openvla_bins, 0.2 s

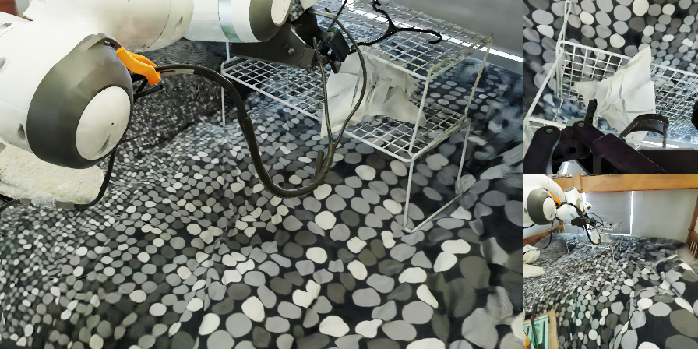R 95 -194 1159, 35 44 83, -84 -24 48, 88. Camera 898, 0 -81 -58

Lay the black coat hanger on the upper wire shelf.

128 128 129 129 128 128 255
